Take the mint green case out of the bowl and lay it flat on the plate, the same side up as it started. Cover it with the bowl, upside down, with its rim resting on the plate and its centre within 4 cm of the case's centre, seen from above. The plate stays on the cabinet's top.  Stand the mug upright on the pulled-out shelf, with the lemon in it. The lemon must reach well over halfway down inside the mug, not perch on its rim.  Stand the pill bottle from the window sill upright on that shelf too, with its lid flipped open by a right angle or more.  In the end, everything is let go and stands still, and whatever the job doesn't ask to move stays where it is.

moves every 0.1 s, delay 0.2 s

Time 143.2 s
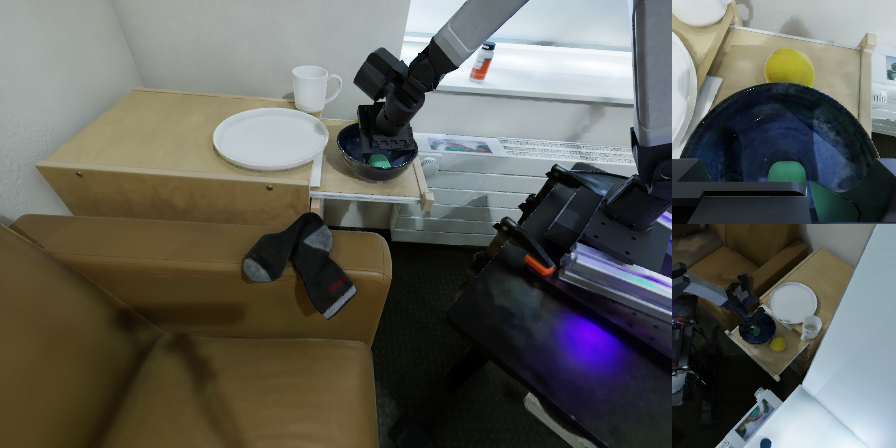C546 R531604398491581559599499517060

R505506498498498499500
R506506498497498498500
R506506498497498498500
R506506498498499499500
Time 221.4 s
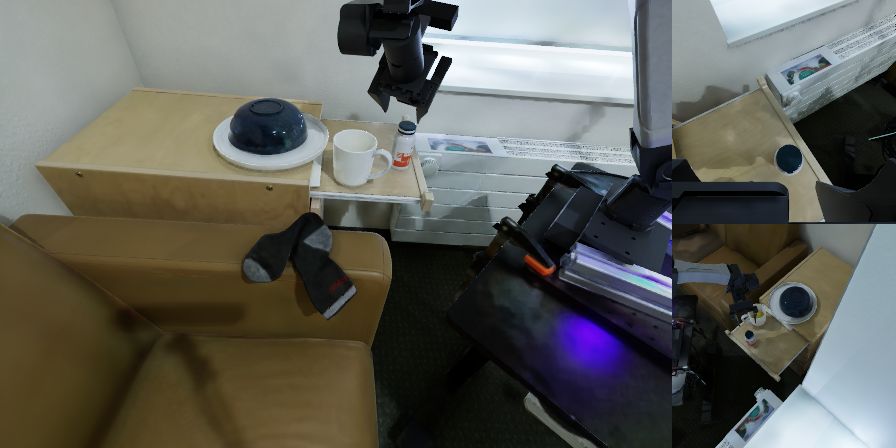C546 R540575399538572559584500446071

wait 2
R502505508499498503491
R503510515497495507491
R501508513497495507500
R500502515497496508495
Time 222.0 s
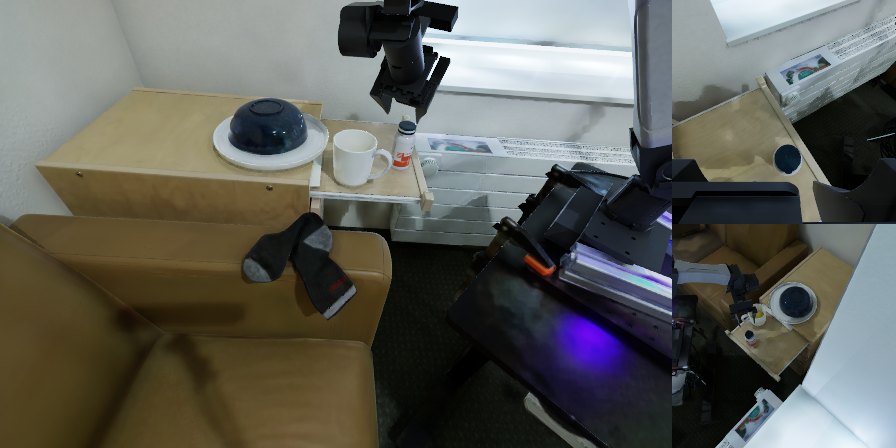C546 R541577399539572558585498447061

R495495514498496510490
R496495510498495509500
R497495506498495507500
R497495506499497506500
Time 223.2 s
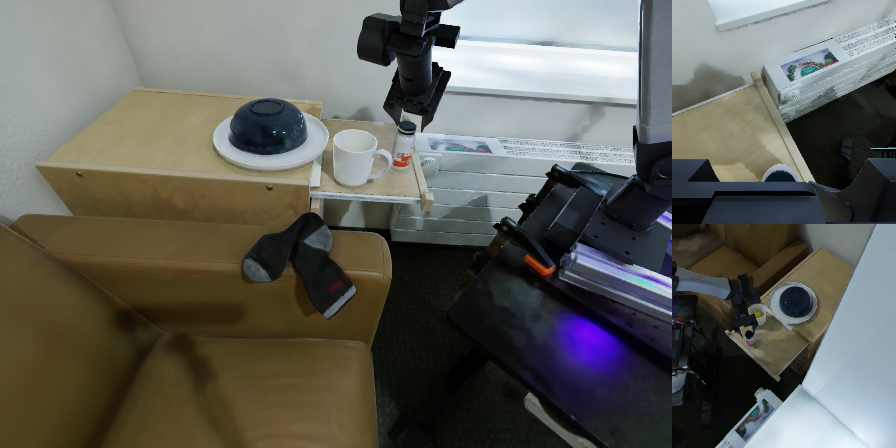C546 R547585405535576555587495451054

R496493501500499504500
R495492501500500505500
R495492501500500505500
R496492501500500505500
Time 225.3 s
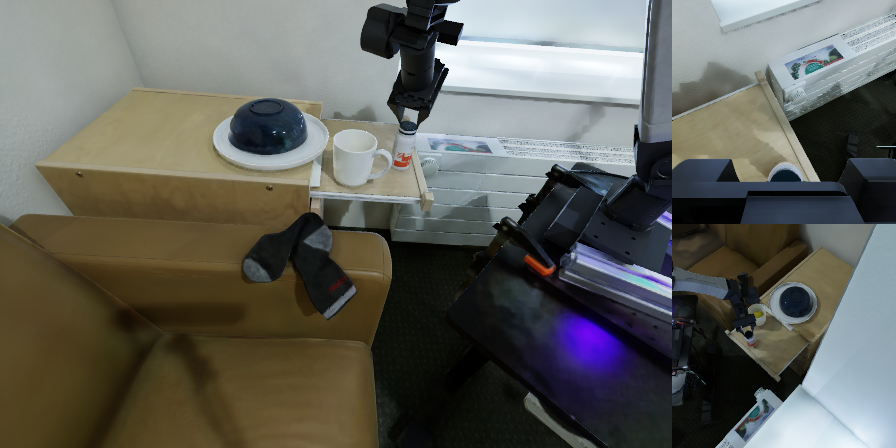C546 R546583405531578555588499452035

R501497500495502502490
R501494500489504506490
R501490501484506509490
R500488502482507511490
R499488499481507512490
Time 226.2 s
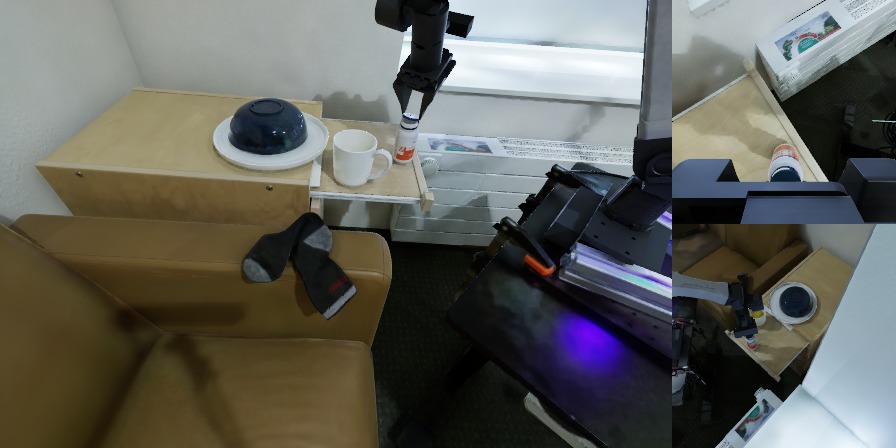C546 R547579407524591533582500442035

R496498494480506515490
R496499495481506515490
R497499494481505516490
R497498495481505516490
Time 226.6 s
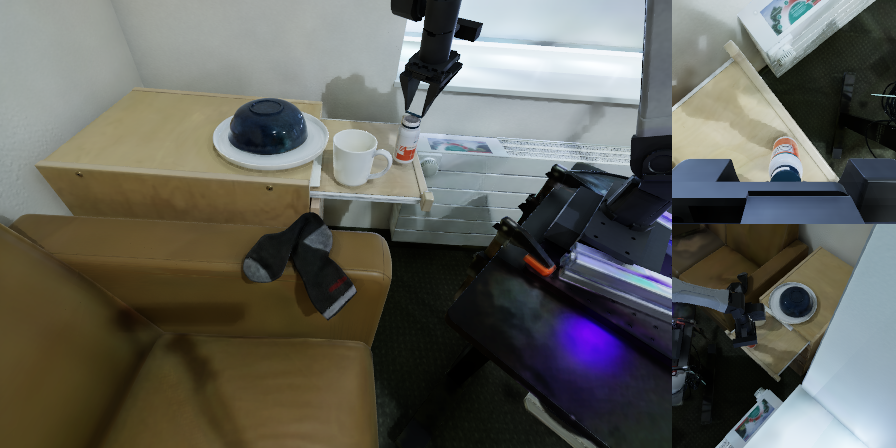C546 R548578407513598515576499436035

R495497496482506517490
R494497497483506518490
R494497497483506519490
R494497497484506519490
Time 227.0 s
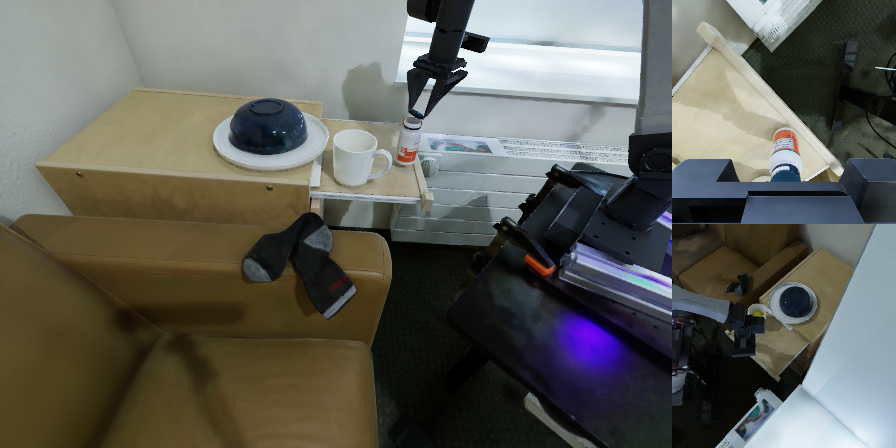C546 R550578407500600497571498430035

R495498497484506519490
R496499496484506520490
R496500496484506520490
R496501496484506521490
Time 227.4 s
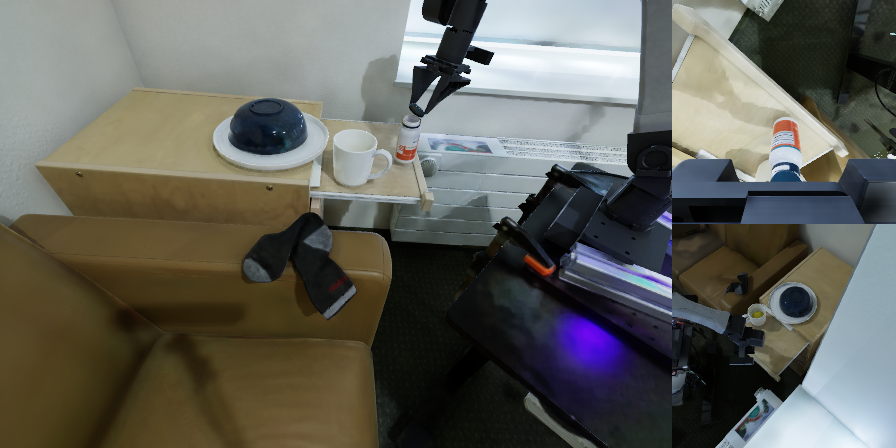C546 R550577408483597484565499424035

R495501497485506521490
R495500497486506522490
R495499498487506522490
R496498499488506523490
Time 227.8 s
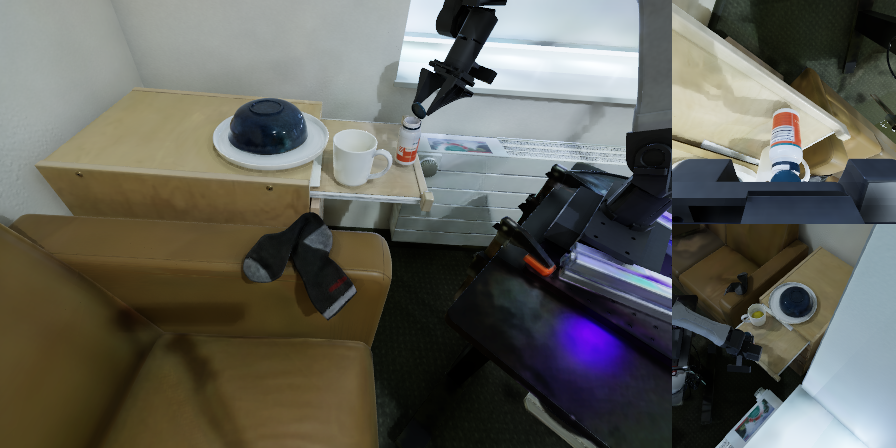C546 R551577407465590472559498420035

R496498500489507523490
R496497500489507524490
R496497500490507524490
R496498501491507525490
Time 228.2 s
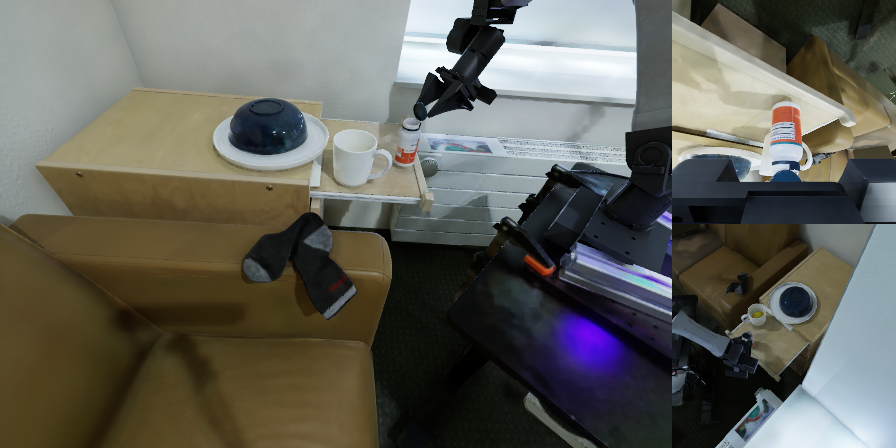C546 R551578407448578465553498415035

R497499501491507525490
R497500502492507524490
R498501502493507523490
R498499502495506520490
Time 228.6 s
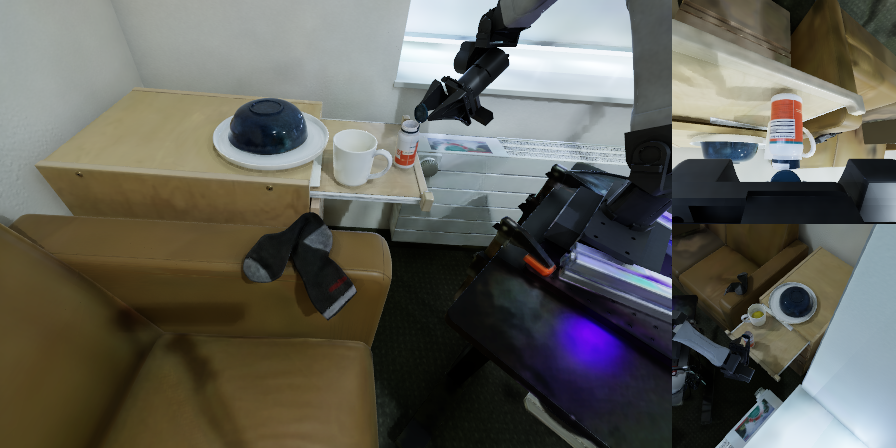C546 R552579406431562462547498412035

R499499501494506520490
R499499501494506519490
R500500500493506518490
R500499500496504513490
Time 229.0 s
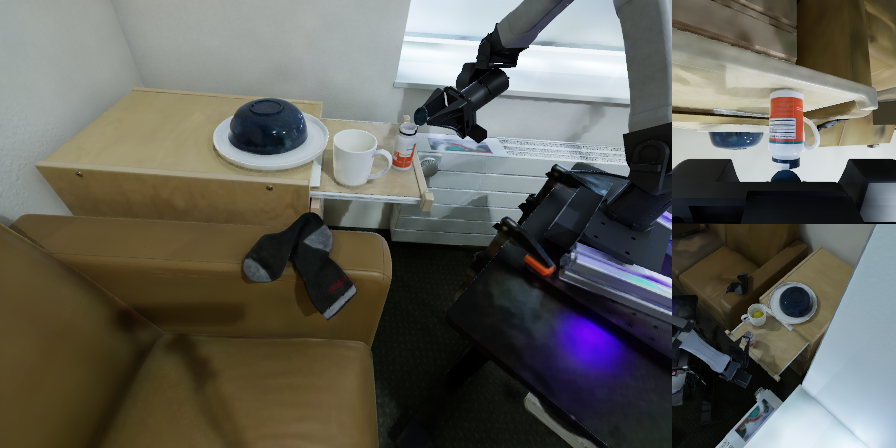C546 R552580406420547463542499409035

R500498501498503509490
R500498501500502505490
R500498501500501504490
R500498501499501504490
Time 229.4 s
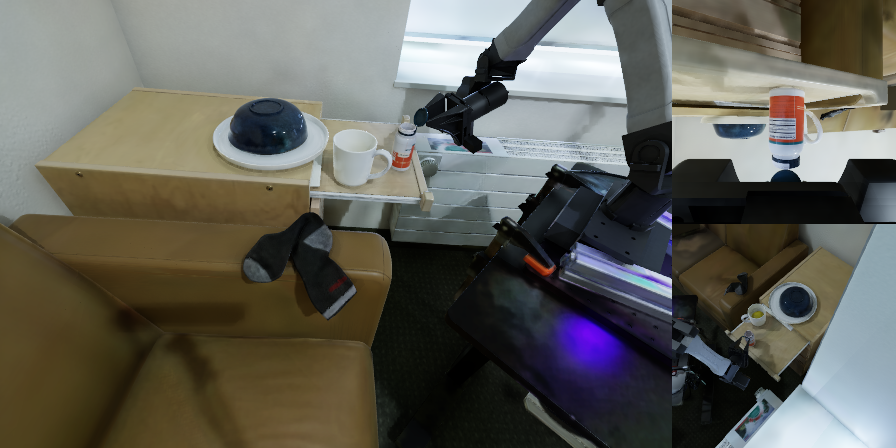C546 R551580406415537464539499408035

R500498501499501504490
R500498502499501503490
R500498502
R500499502
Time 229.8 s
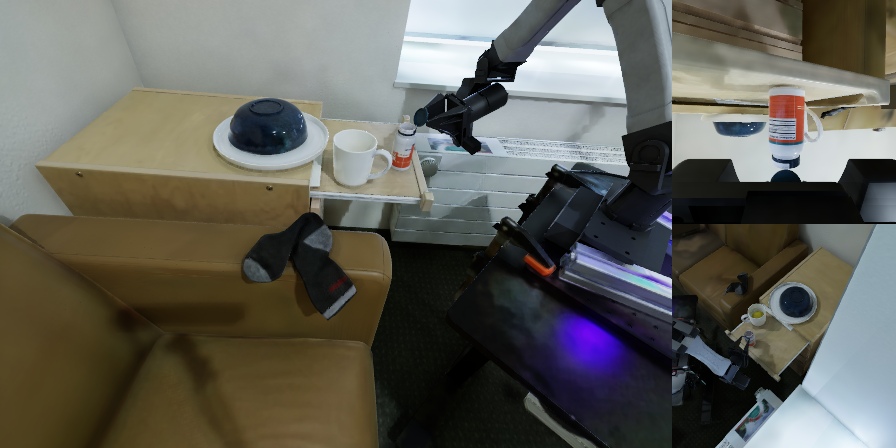C546 R551580406414535464539500408035

hold
hold
hold
R500500501501500500519
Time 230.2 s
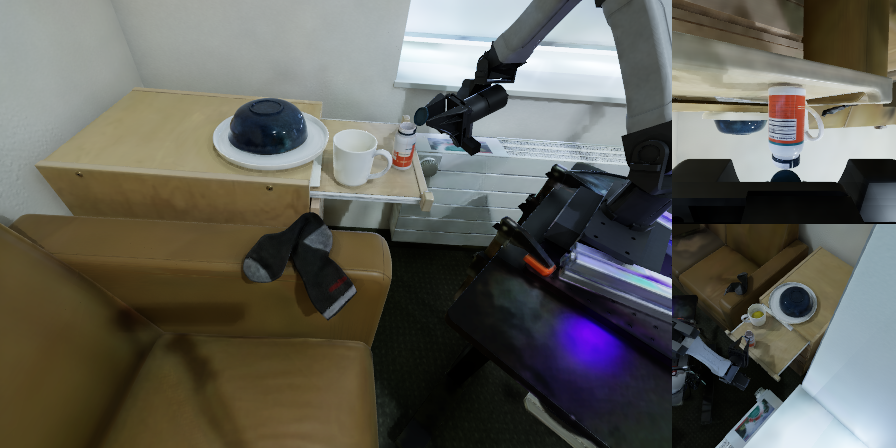C546 R551580406413534464538500408035

R500500501501500500519
R500500500500500500518
hold
hold
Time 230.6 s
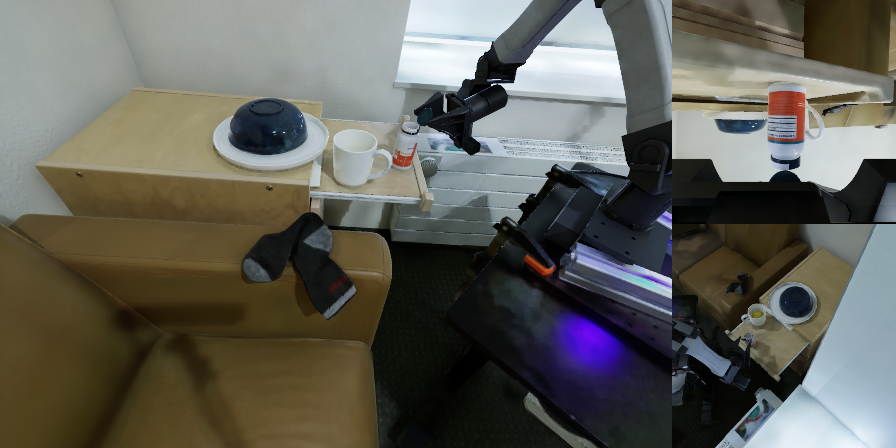C546 R551580406413533464538500407053

hold
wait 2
R510494503
R519486507
R525478509501500496500
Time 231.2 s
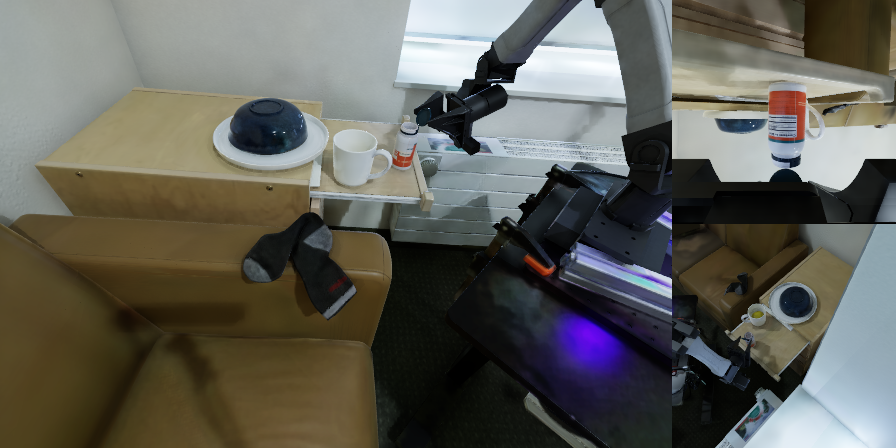C546 R551579406413533464538500407053

R526474505501499493500
R519467497502498486500
R512457494505497482500
R507452496508497481500
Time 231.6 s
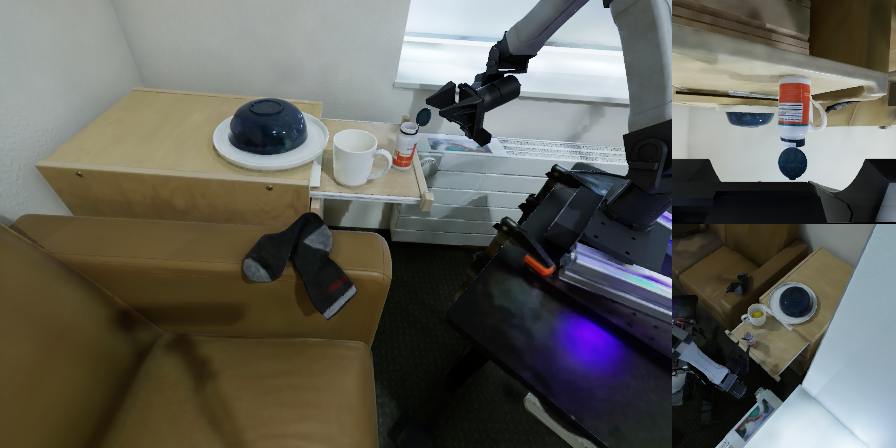C546 R559575411412535467535500406053

R506458497506498481500
R505475496502499484500
R504487495499500486500
R502494493498500490500
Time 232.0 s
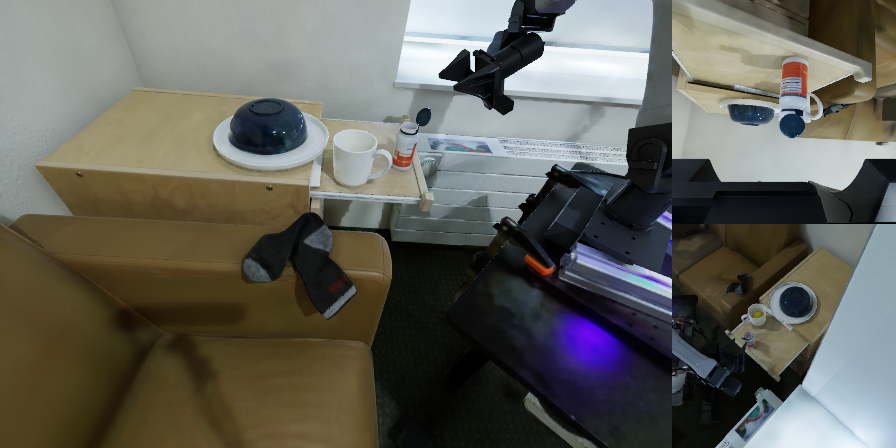C546 R561561412418549470537505407053

R501495494499499493500
R500493495500499495500
R499492495501499496500
R499492496502499497500
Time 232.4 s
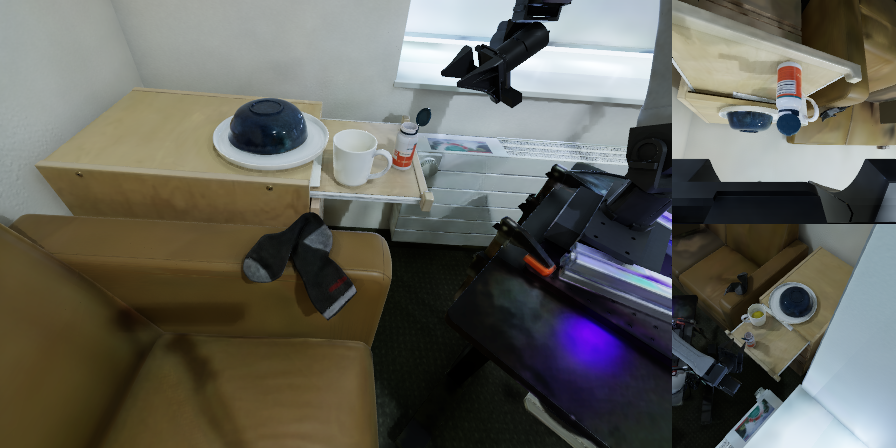C546 R562561412422554469537500407053

R499492496502499497500
R499492497502499498500
R499495497
hold
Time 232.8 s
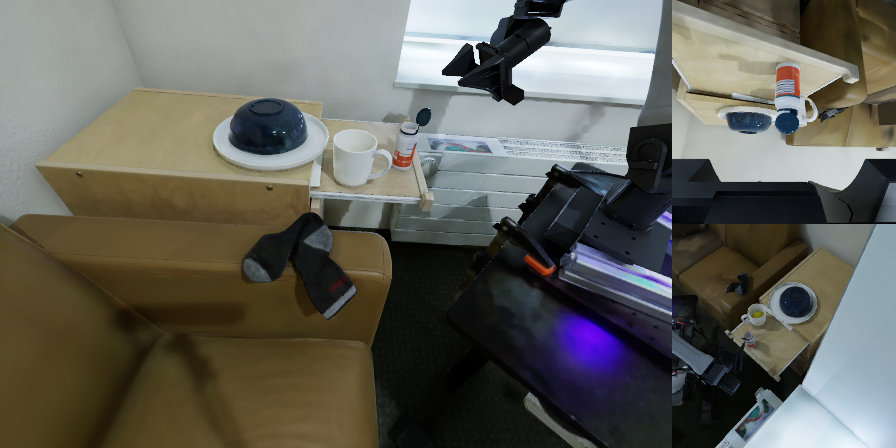C546 R562560411423556469537500407053

hold
hold
hold
hold
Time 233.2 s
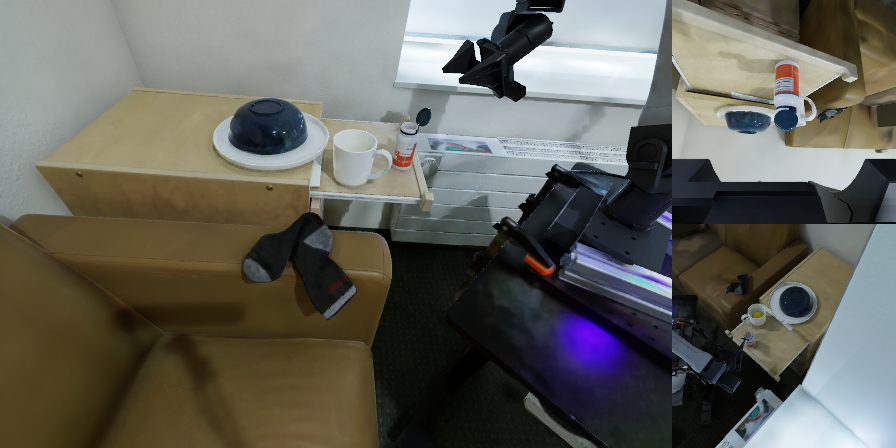C546 R562559411424557469538500407053

hold
hold
hold
hold
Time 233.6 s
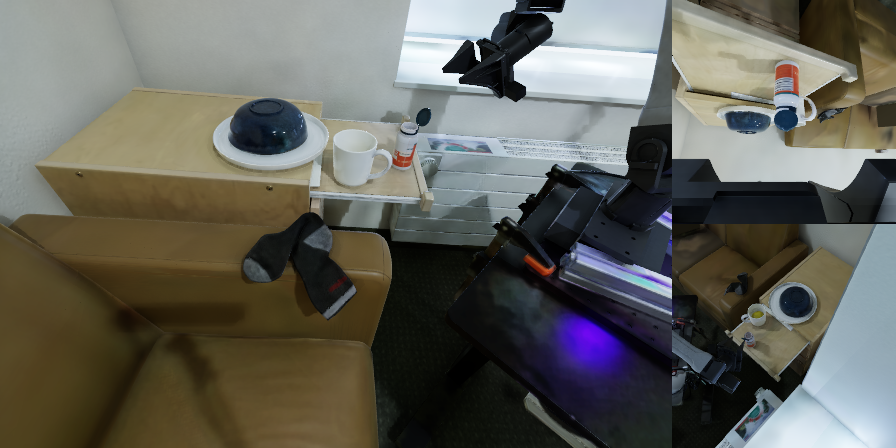C546 R562559411424557469538500407053

hold
hold
hold
hold
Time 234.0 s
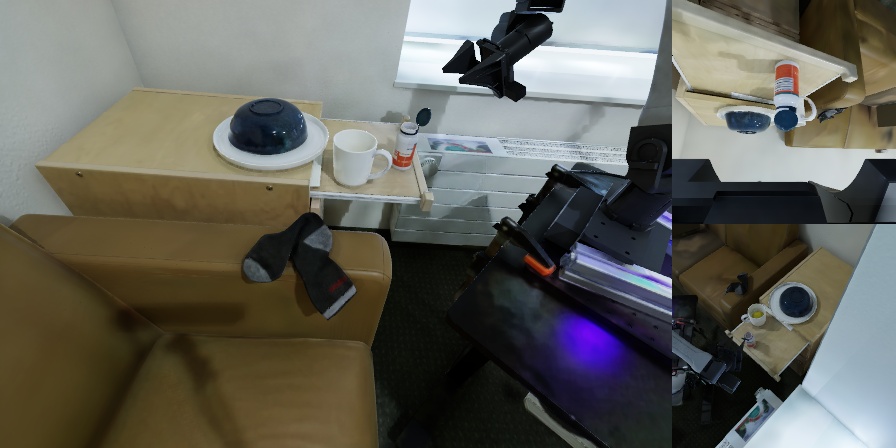C546 R562559411424557469538500407053

hold
hold
hold
hold
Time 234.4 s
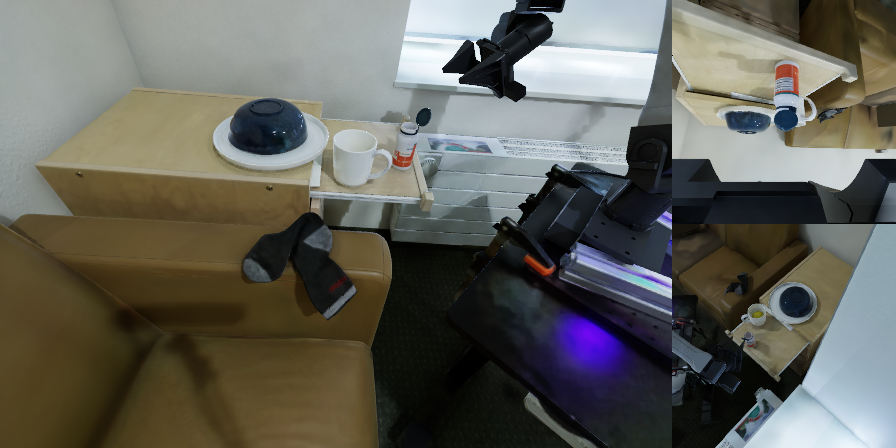C546 R562559411424557469538500407053

done
